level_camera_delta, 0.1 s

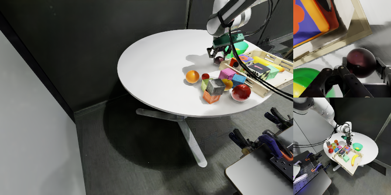R 409 500 780, 20 98 -1, -98 21 4, 53. Camera 529, -6 71 70, 100 8 0

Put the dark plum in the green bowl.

R500486500500500500460
